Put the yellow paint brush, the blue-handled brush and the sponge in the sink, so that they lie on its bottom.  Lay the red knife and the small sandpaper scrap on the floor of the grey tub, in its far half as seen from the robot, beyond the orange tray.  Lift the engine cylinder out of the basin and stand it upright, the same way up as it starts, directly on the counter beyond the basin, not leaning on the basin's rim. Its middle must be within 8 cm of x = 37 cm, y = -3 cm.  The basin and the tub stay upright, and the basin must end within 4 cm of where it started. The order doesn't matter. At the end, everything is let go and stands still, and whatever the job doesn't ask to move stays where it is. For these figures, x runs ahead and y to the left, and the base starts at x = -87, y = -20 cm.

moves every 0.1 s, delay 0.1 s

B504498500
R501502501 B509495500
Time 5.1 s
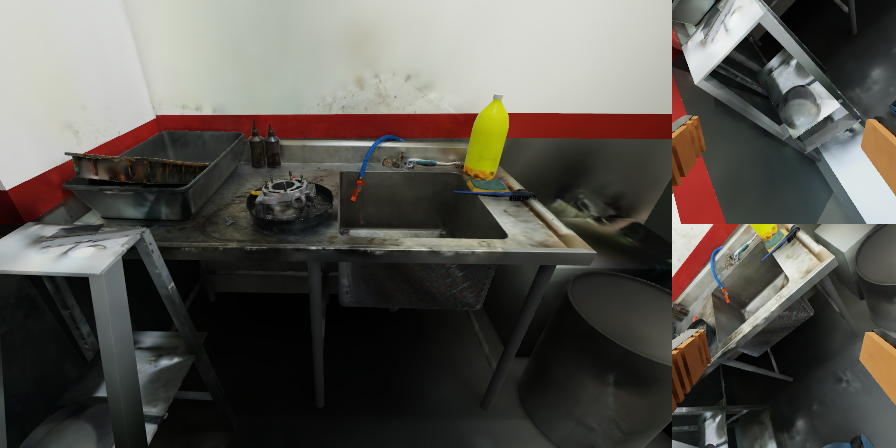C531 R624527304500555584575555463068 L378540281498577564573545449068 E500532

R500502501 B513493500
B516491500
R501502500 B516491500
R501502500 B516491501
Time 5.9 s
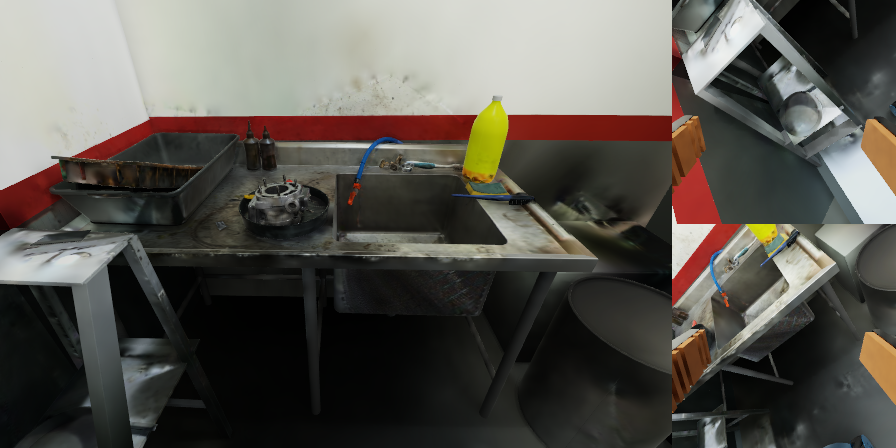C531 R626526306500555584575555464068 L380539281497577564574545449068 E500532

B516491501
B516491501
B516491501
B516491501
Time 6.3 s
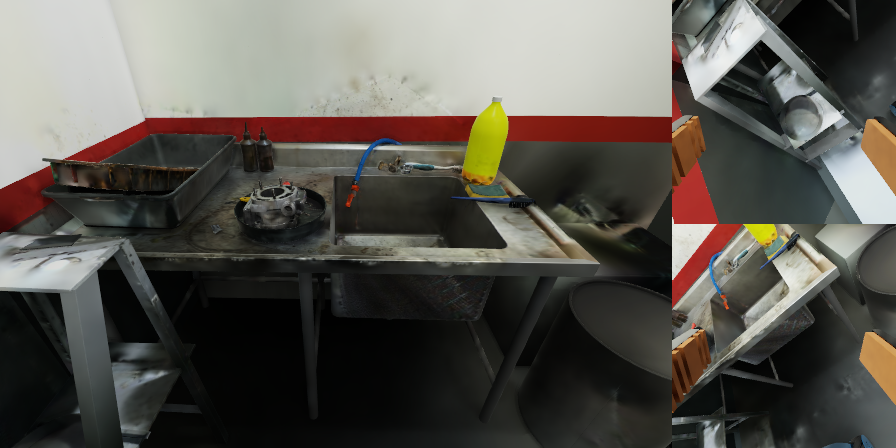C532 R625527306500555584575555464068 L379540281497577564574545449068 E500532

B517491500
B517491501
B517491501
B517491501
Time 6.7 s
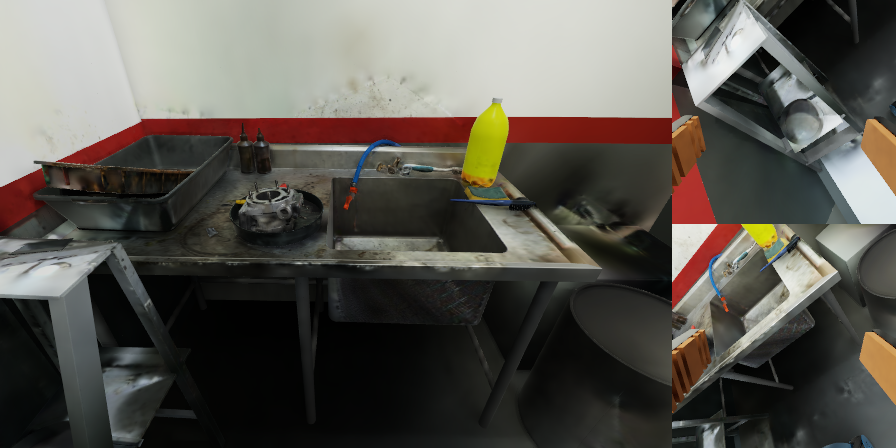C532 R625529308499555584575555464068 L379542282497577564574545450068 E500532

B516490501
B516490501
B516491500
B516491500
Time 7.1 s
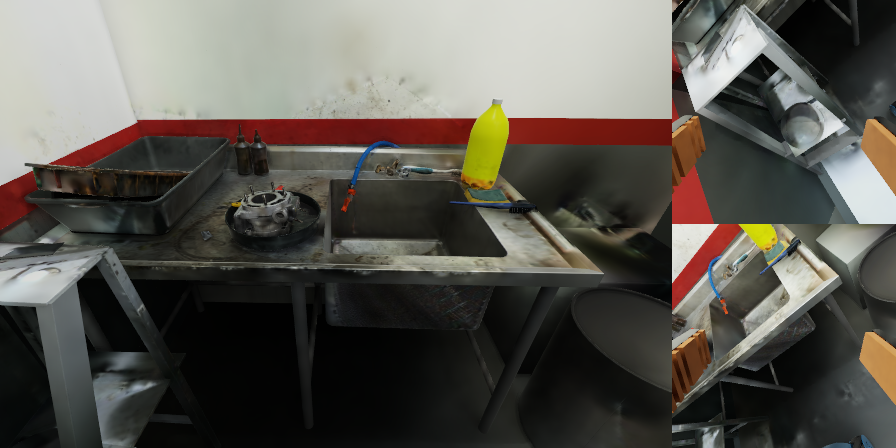C531 R626524309500555584575555464068 L380537283497577564574545450068 E500532

B517491501
B517491501
B517491501
B516491501
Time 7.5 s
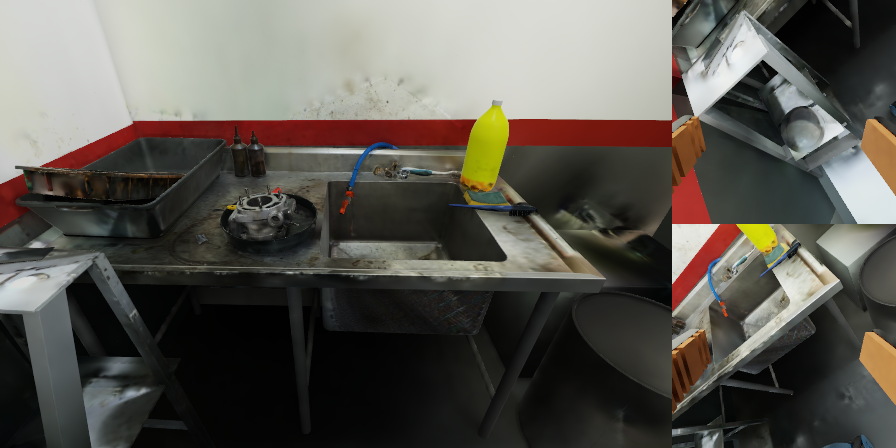C532 R625526306499555584575555464068 L379539280497577564574545450068 E500532

B516491500
B516491500
B516491501
B517491501
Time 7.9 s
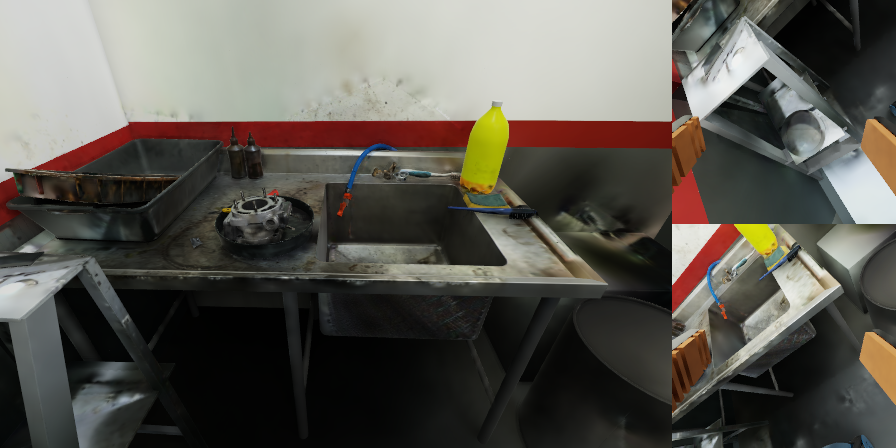C532 R628529302500555584575555464068 L382542278498577564574545449068 E500532

B517491501
B517491501
B516490501
B516490501
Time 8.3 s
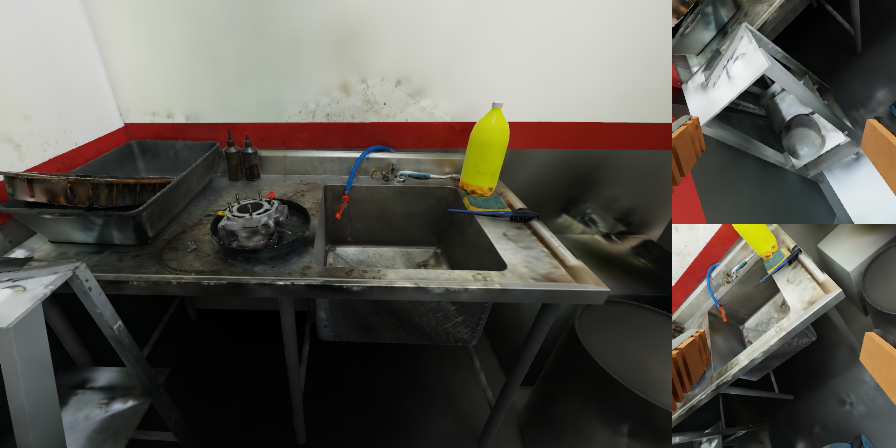C531 R624526304501555584575555463068 L378539282498577564573545449068 E500532

B516491501
B516491500
B517491500
B517491501
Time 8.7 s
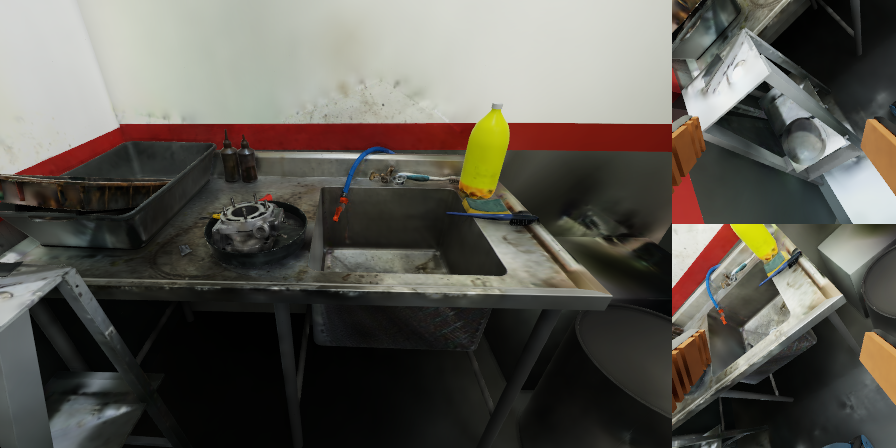C531 R628527305500555584575555463068 L382540282498577564573545449068 E500532

B517491501
B516491501
B516491501
B516491501
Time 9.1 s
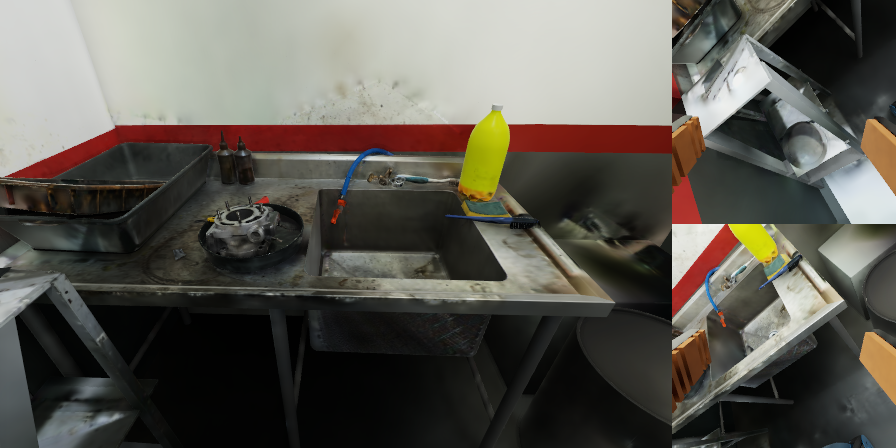C532 R625531304499555584575555464068 L380544278497577564574545450068 E500532

B516491500
B517491500
B517491501
B517491501
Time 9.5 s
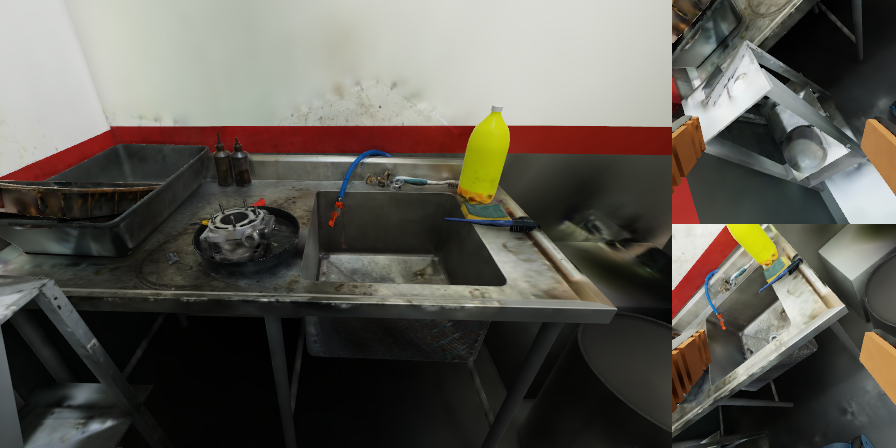C532 R628532304500555584575555464068 L382544280498577564574545449068 E500532

B516490501
B516490501
B516491501
B516491500
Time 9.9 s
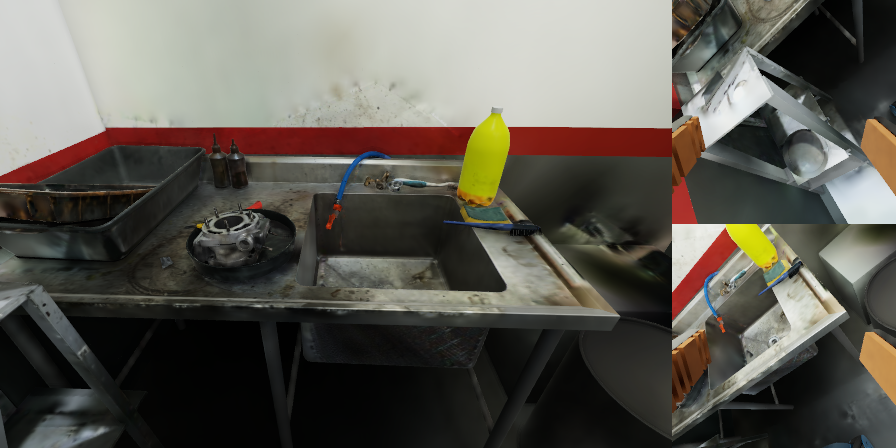C531 R622523308500555584575555464068 L376536283497577564574545450068 E500532

B517491500
B517491501
B517491501
B516491501
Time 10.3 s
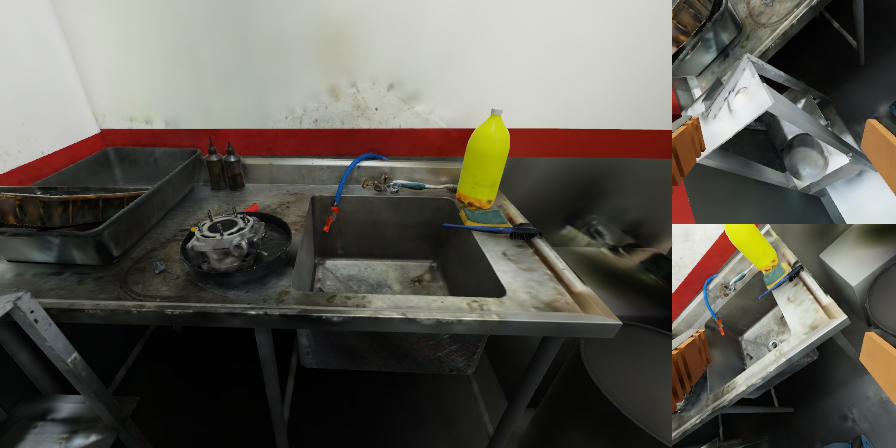C532 R625526304500555584575555464068 L379539280498577564574545449068 E500532

B516491501
B516491501
B516491501
B517491500
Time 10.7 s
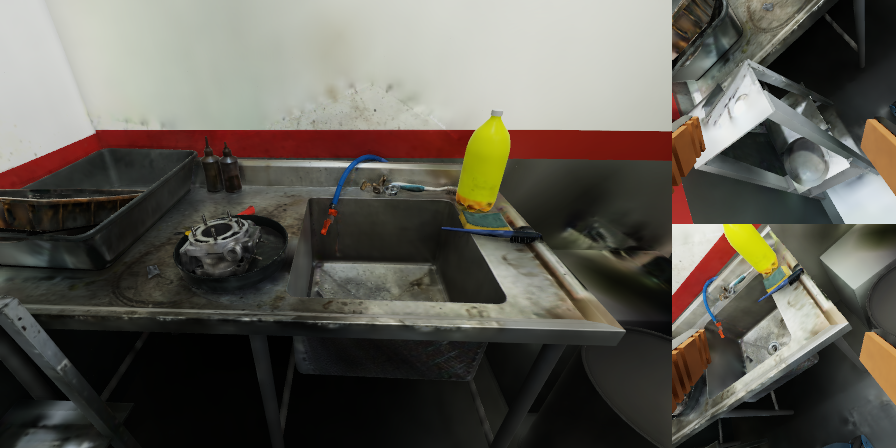C532 R629525307500555584575555464068 L383538282498577564574545449068 E500532

B517491500
B517491501
B516490501
B516490501
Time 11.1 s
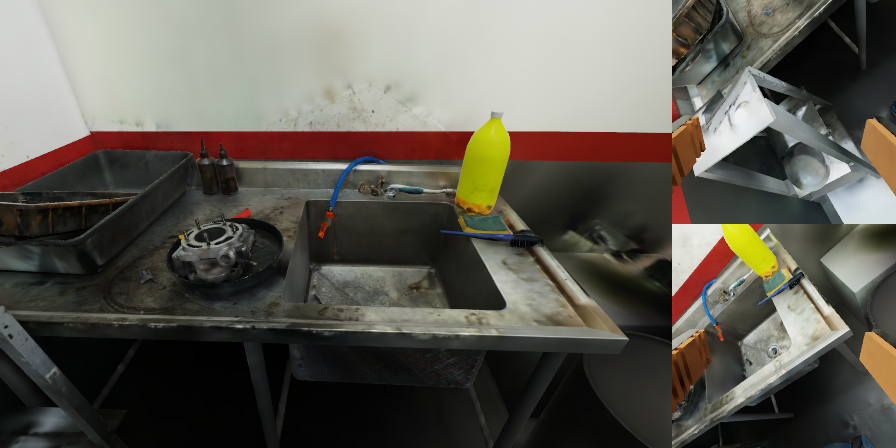C531 R625528306500555584575555464068 L379541282498577564574545449068 E500532

B516490501
B516491501
B517491501
B517491500
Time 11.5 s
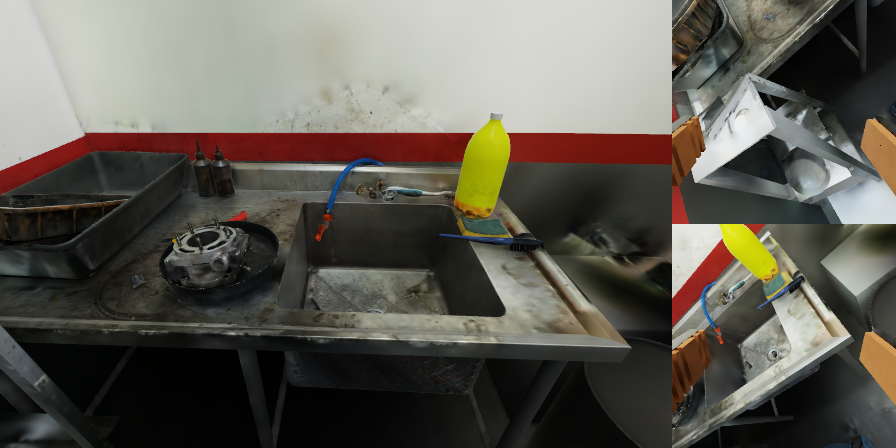C532 R620527305499555584576555465068 L374540277497577564574545450068 E500532

B517491500
B516491501
B516491501
B516491501
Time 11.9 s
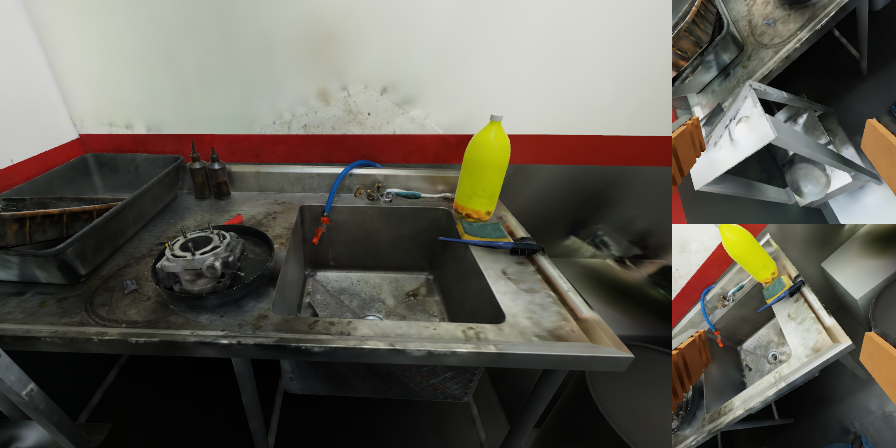C532 R626526305501555584575555463068 L380539282498577564573545449068 E500532

B516491501
B517491501
B517491500
B517491501
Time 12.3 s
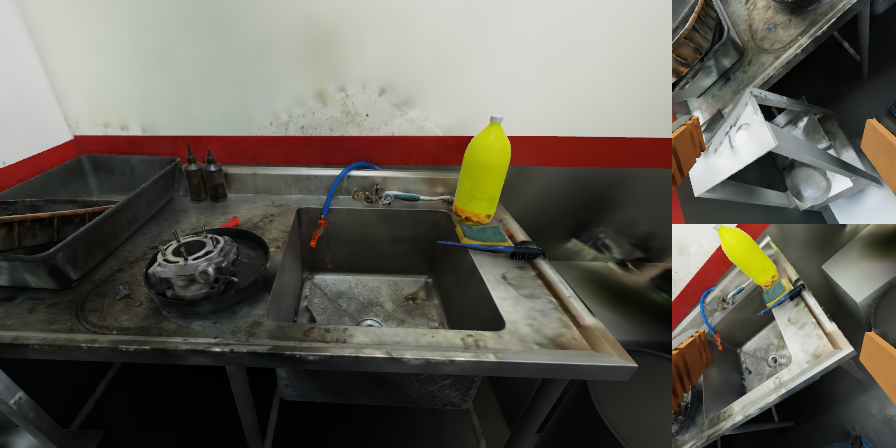C532 R623524306499555584575555464068 L377537279497577564574545450068 E500532

B516491501
B516491501
B516491501
B516491500
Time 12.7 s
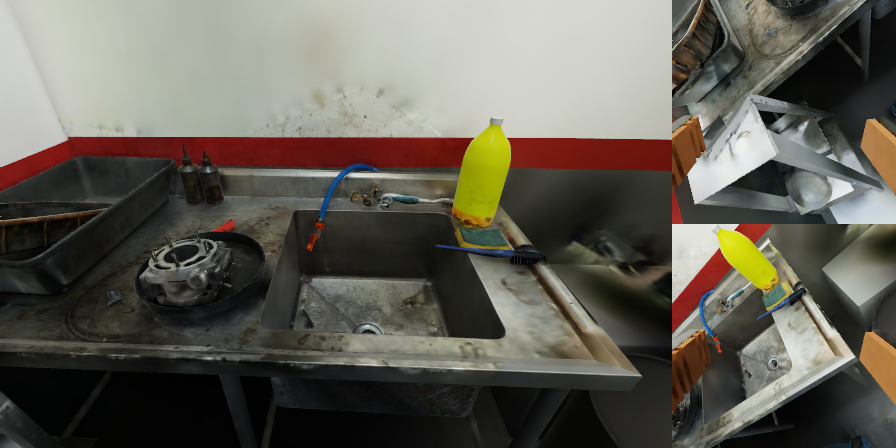C532 R624527304501555584574555463068 L378540283498577564573545448068 E500532

B517491500
B517490501
B517490501
B516490501
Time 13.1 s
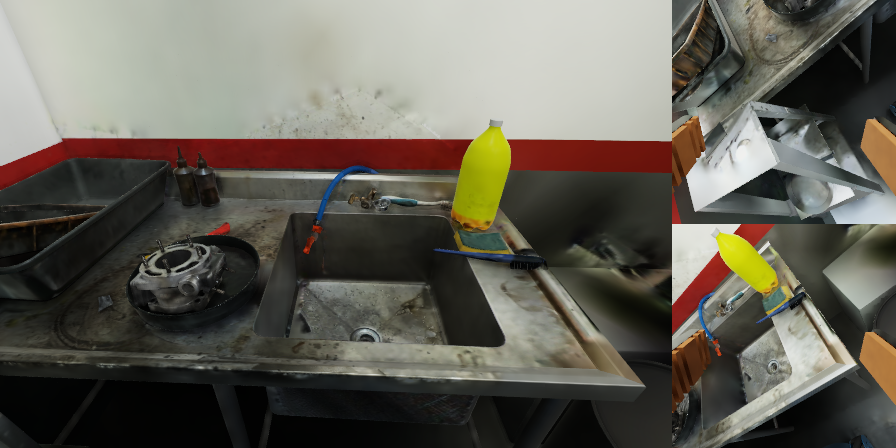C532 R627526306501555584575555463068 L381539283498577564573545449068 E500532

B516491501
B516491501
B516491501
B517491500
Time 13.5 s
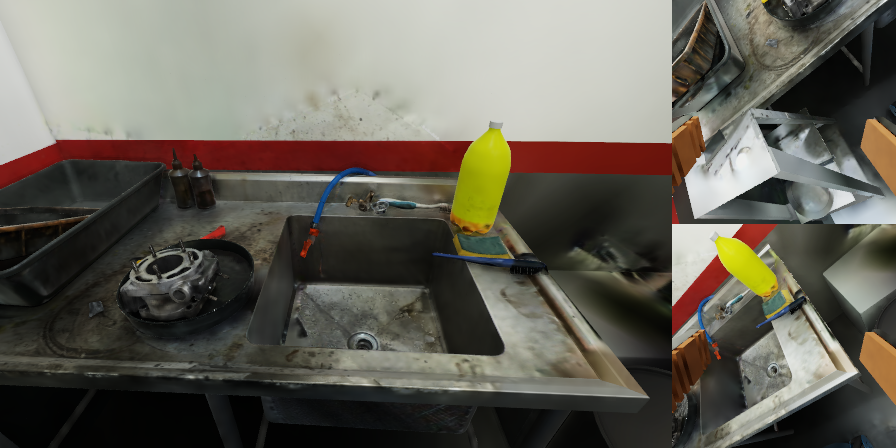C533 R626528305500555584575555464068 L380541281498577564574545449068 E500532

B517491500
B517491501
B516491501
B516491501
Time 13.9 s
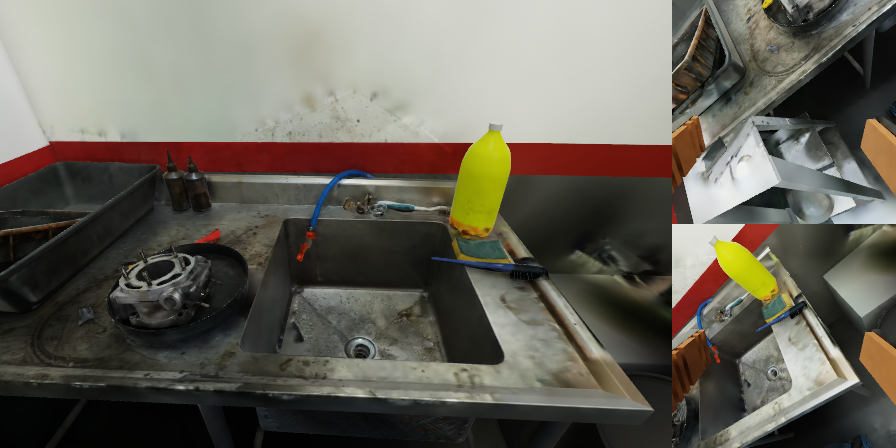C532 R626526304501555584575555463068 L380539281498577564573545449068 E500532

B516491501
B516491501
B517491500
B517491501
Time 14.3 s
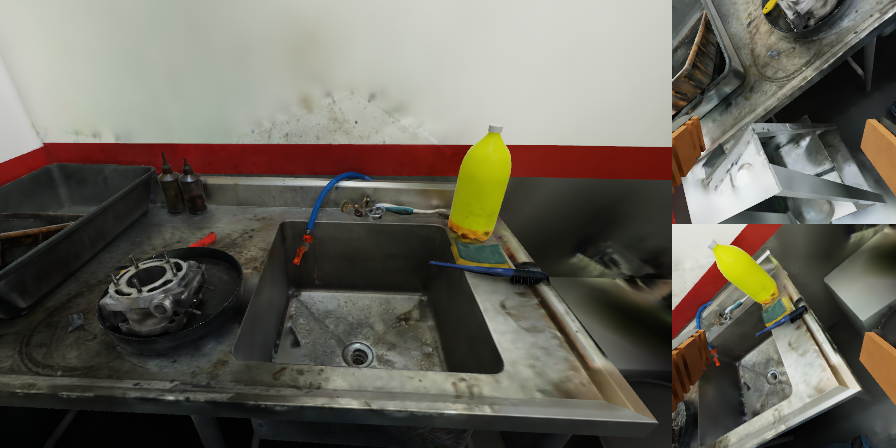C532 R625527304500555584575555463068 L379540281498577564573545449068 E500532

B517491501
B516491501
B516491501
B516491501
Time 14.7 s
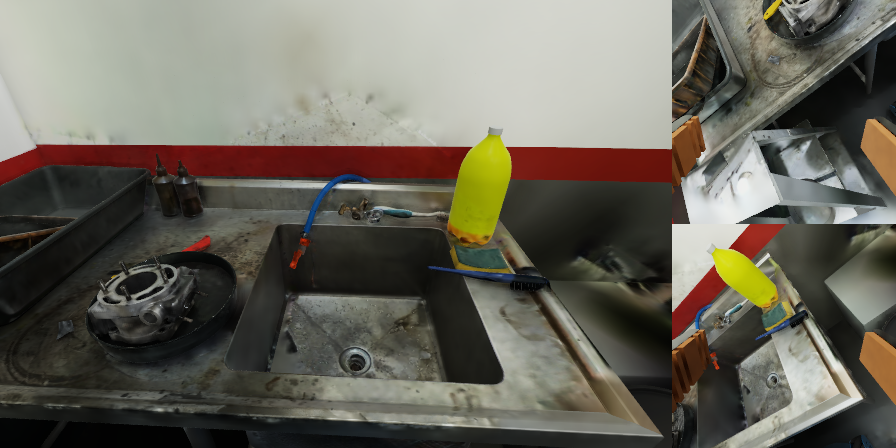C531 R625523305500555584575555464068 L379536281498577564574545449068 E500532

B516491501
B517490500
B517490500
B517490501
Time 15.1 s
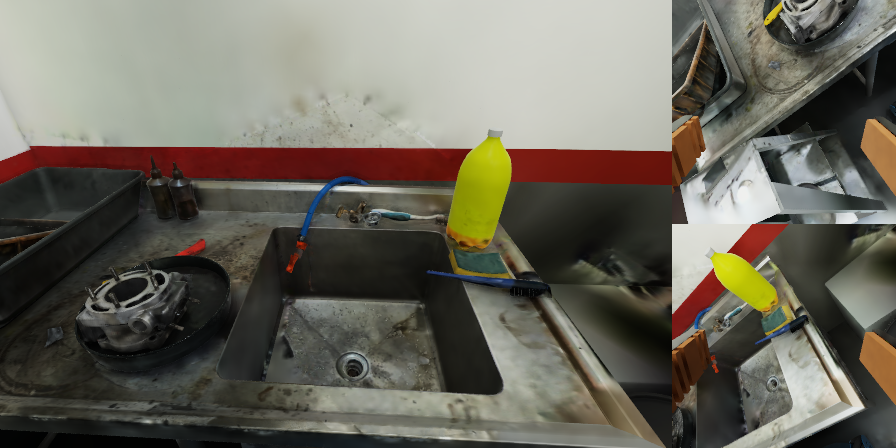C531 R625525301502555584574555462068 L379538282499577564572545448068 E500532

B517491501
B516491501
B516491501
B516491501
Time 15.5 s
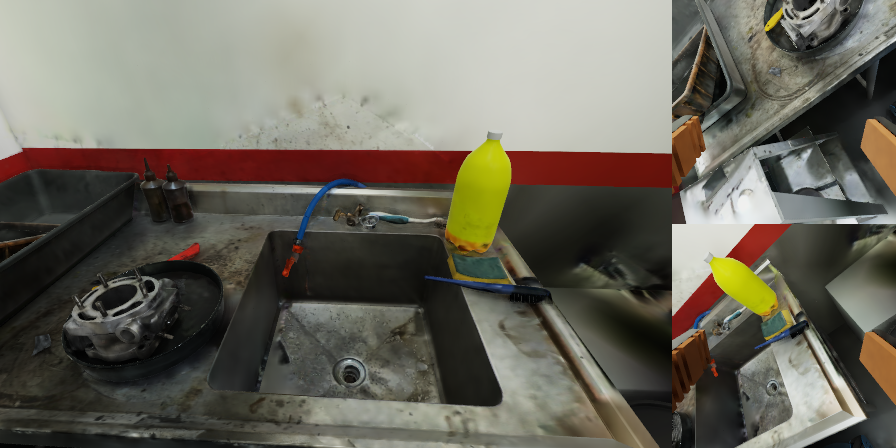C532 R625526305500555584575555464068 L379539281498577564574545449068 E500532

B517493500
B517495500
B518497500
B518498500
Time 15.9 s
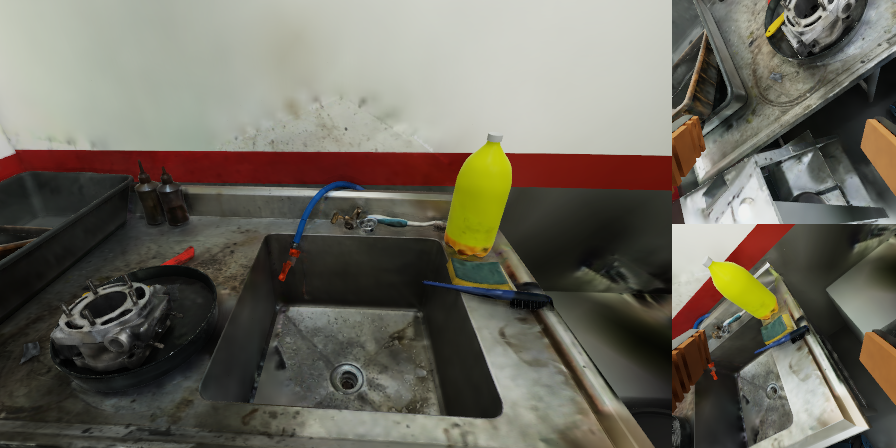C532 R624528304501555584575555463068 L378541282498577564573545449068 E500532

B518498500
B518498500
B518498500
B518499500
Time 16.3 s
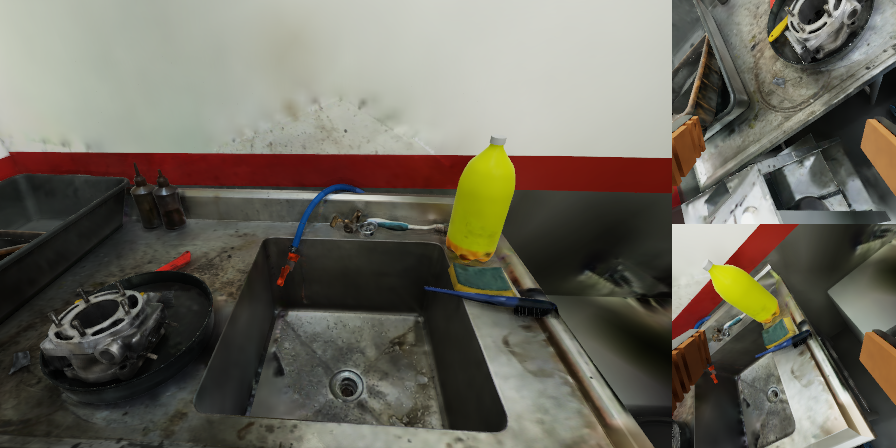C532 R625524309500555584575555464068 L379537285498577564574545449068 E500532

B518499500
B518499500
B518499500
B518498500
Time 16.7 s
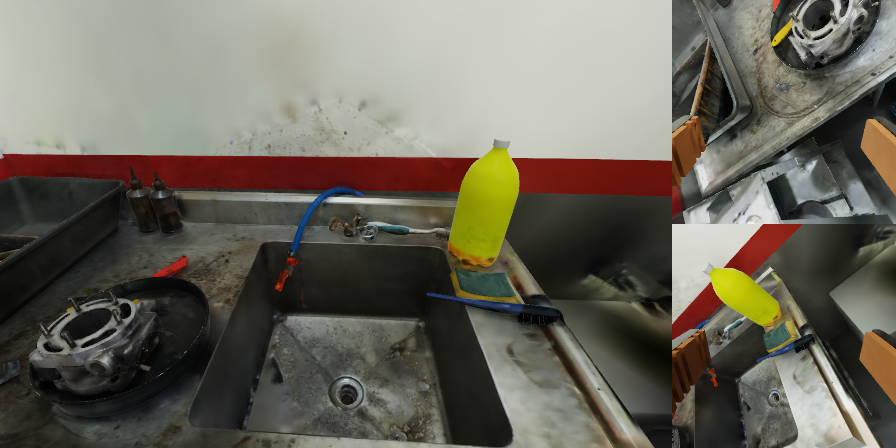C531 R624526306500555584575555464068 L378539281497577564574545449068 E500532

B518498500
B518498500
B518499500
B518499500
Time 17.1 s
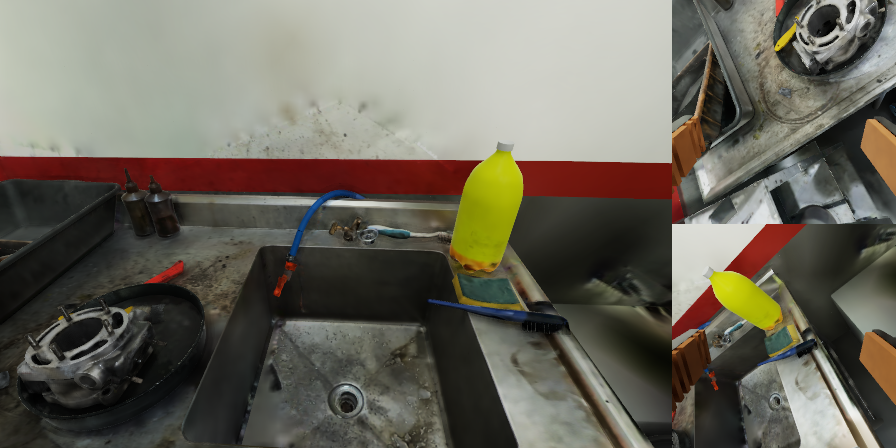C532 R624527307499555584575555465068 L379540280497577564574545450068 E500532

B518499500
B518499500
B518498500
B518498500
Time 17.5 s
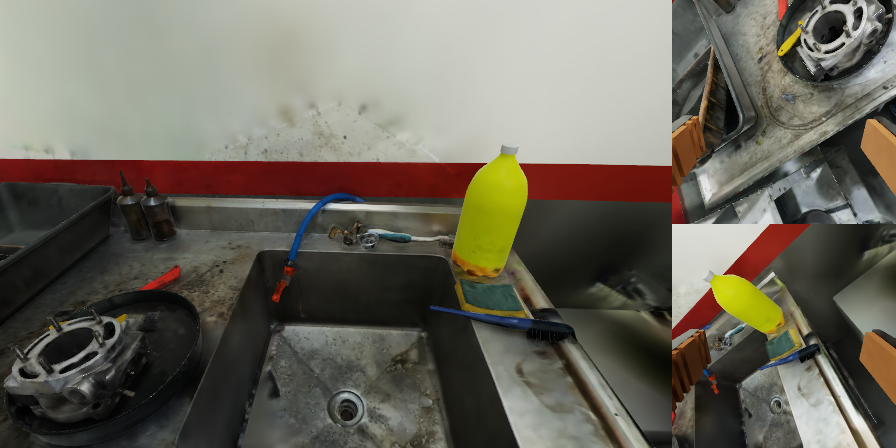C531 R623526304500555584575555464068 L377539279498577564574545449068 E500532

B518498500
B518499500
B518499500
B518499500
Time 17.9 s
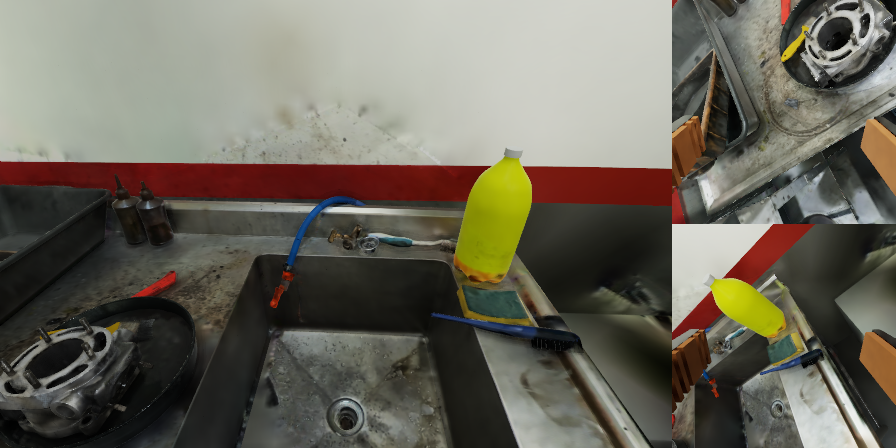C531 R624527305500555584575555463068 L378540281498577564574545449068 E500532

B518499500
B518498500
B518498500
B518498500
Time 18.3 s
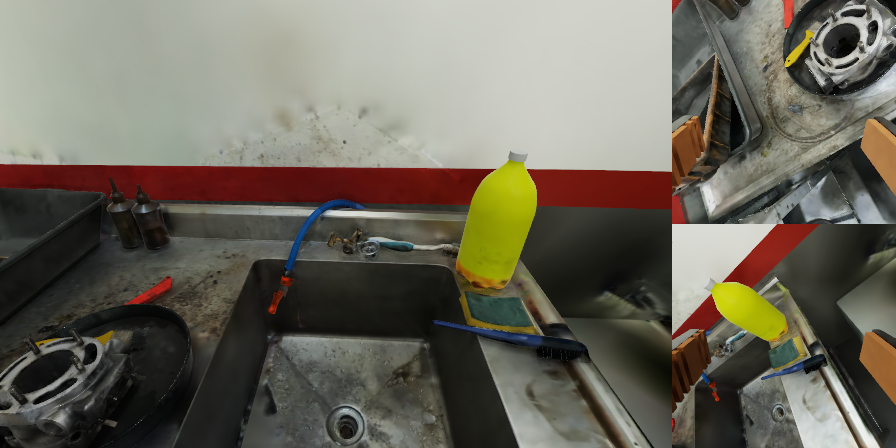C531 R624528303501555584575555463068 L378541280498577564573545449068 E500532

B518498500
B518499500
B518499500
B518499500
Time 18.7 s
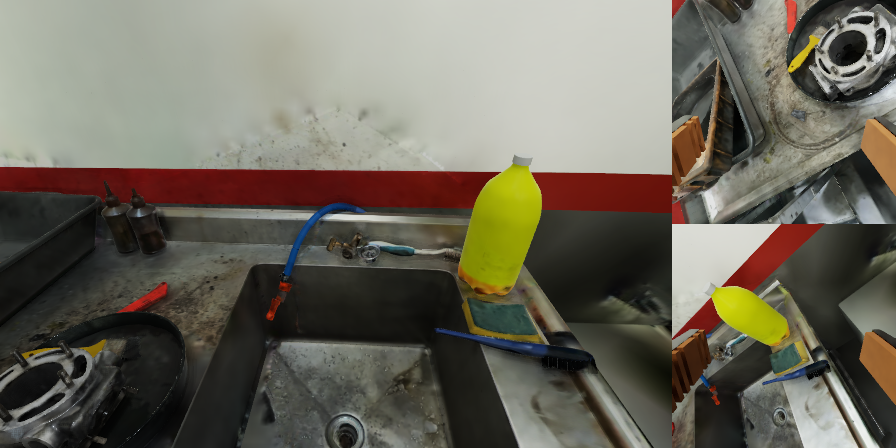C531 R624527306500555584575555464068 L378540281497577564574545449068 E500532

B518499500
B518498500
B518498500
B518498500
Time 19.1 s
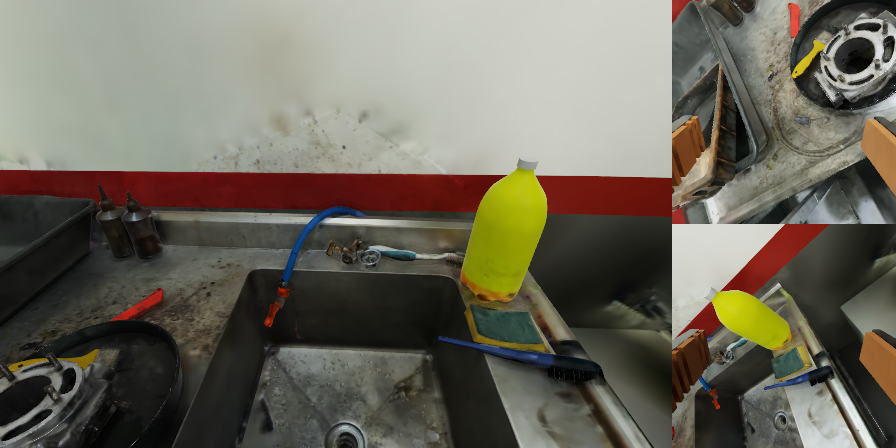C531 R624527305500555584575555464068 L378540280497577564574545449068 E500532

B519499500
B514499500
B509499500
hold
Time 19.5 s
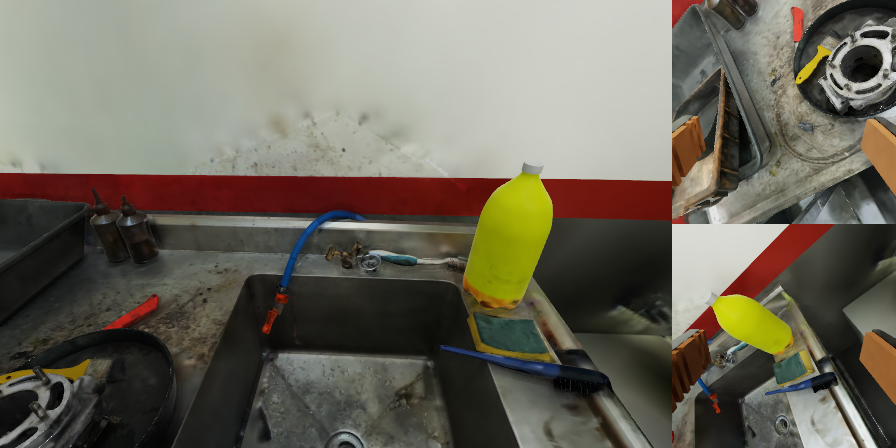C531 R624526304501555584575555463068 L378539281498577564573545449068 E500532

hold
hold
hold
E442598
E443598
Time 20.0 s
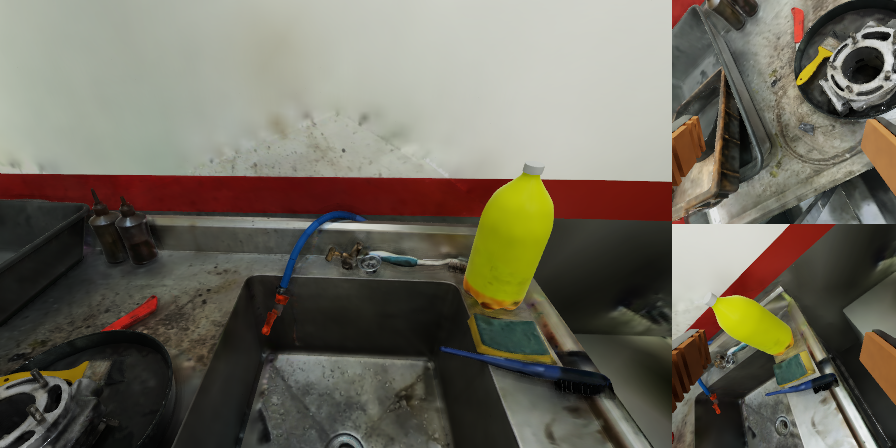C531 R624526303501555584575555463068 L378539280498577564573545449068 E499534

E481550
E499510
hold
hold
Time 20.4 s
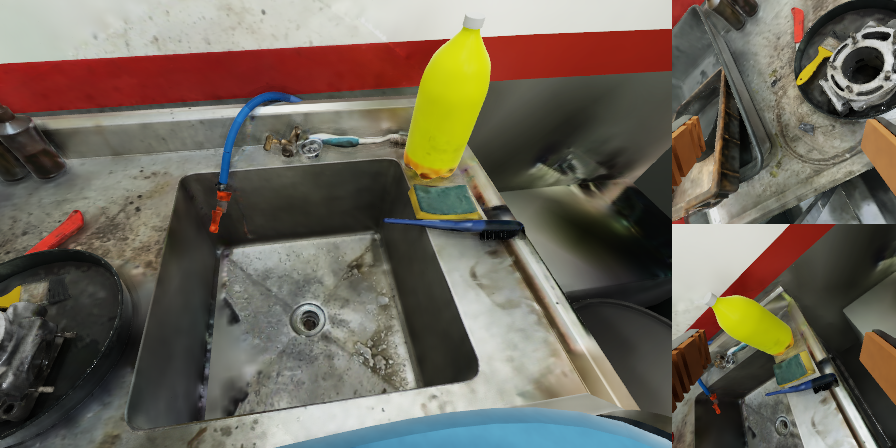C551 R609521326484555582581555479068 L372534255485577562582545464068 E489552

R495507504497505503500
R490513507494510507500
R485521511491515510500
R482527514489519512500
R480530515488521512500
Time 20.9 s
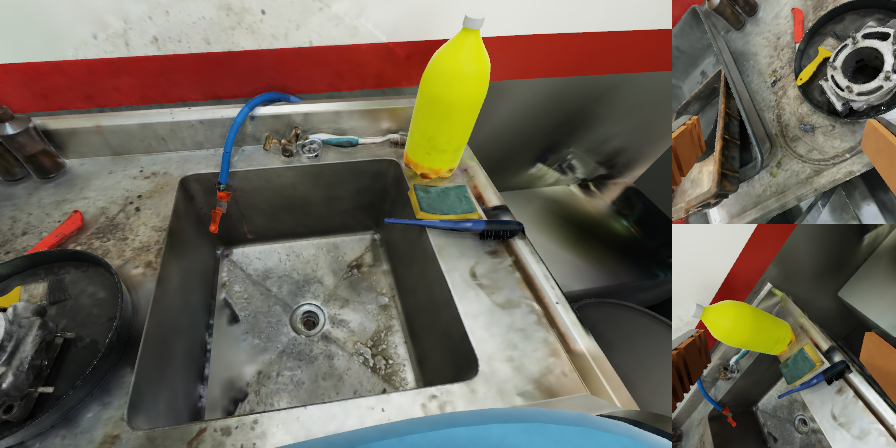C551 R605528330491562578566562458068 L372534255485577562582545464068 E489552

R478531515488522512500
R478531515488522511500
R478531514489522511500
R478532514489522512500
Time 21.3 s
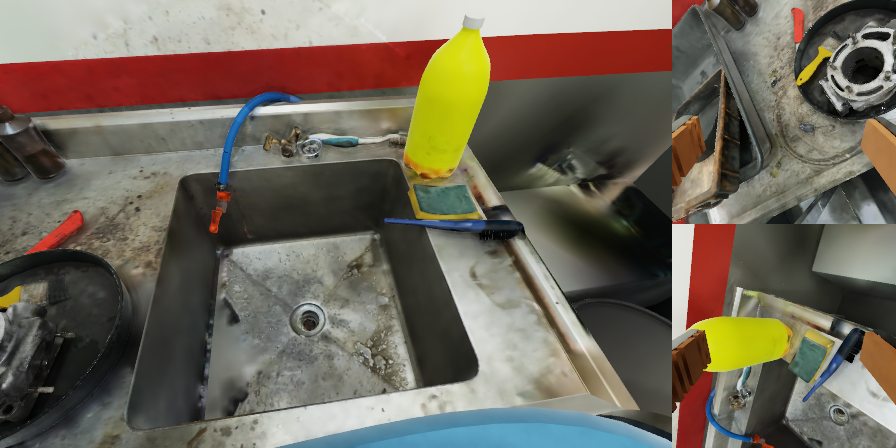C551 R594543337504576565527562426068 L372534255485577562582545464068 E489552

R478533515489522511500
R477532515489523511487
R477533514489523511487
R478533514490523510476
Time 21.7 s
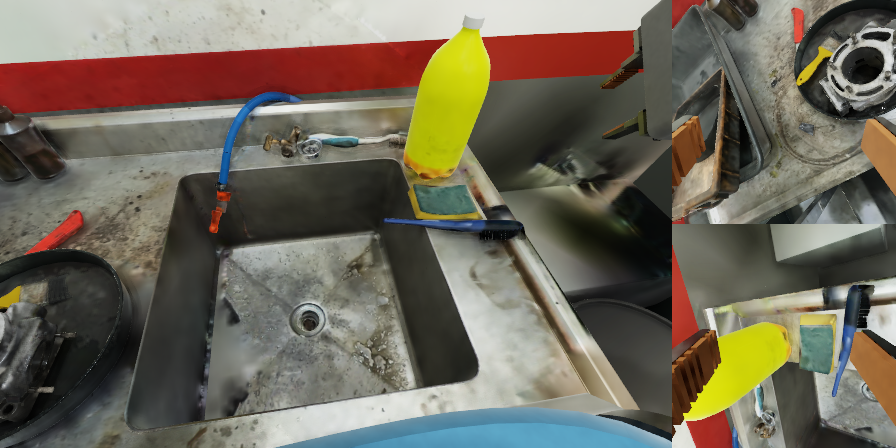C551 R586555343509585551491552415058 L372534255485577563582545464068 E489552

R478533513490524510478
R478533513490524510494
R479533513491524509500
R479533512491524509500
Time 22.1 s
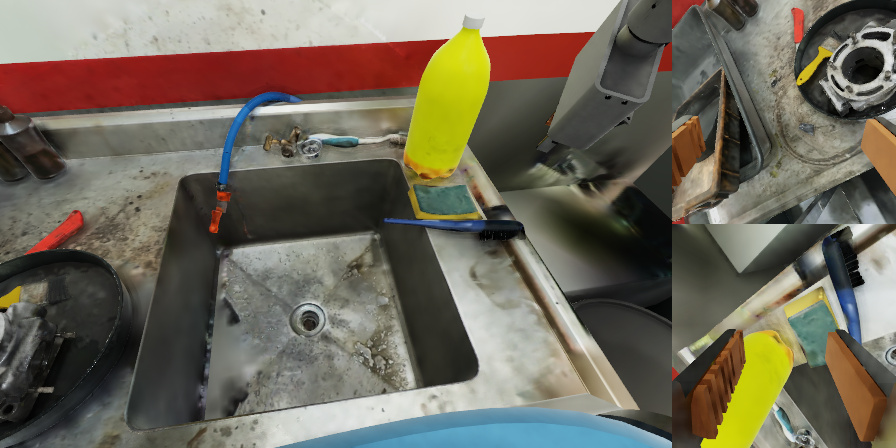C551 R577569349511593534451535420036 L372533255485577563582545464068 E489552

R479533512491525509500
R480534512491526508500
R480534512491525507500
R481535511492525507500
